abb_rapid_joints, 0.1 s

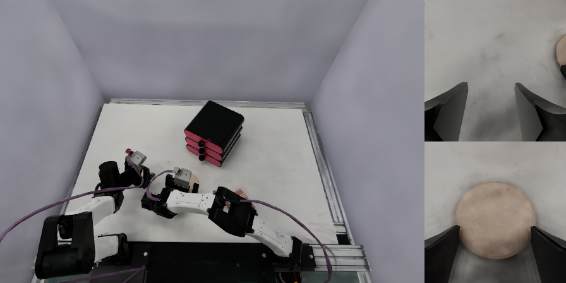R joints 73 142 107 -59 63 93, 267 90 19, 84 -29 -47, -32 -95 0, 80. L joints 6 75 18 26 36 18, 314 251 74, 76 -50 -41, -54 -84 1, 58. Camera -99 0 938, 55 -2 -84, 0 -100 3
T_ROB_R: MoveAbsJ [72.5,141.7,107.0,-59.0,62.7,92.8], vmax, fine, tool0;
T_ROB_R: g_MoveTo 79.8;
T_ROB_L: MoveAbsJ [6.0,75.3,17.8,26.1,35.6,17.9], vmax, fine, tool0;
T_ROB_L: g_MoveTo 58.1;

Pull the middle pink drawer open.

T_ROB_R: MoveAbsJ [71.0,139.9,106.2,-59.3,59.7,91.6], vmax, fine, tool0;
T_ROB_R: g_MoveTo 38.7;
T_ROB_L: MoveAbsJ [5.2,75.3,17.8,26.4,35.0,17.6], vmax, fine, tool0;
T_ROB_L: g_MoveTo 59.1;
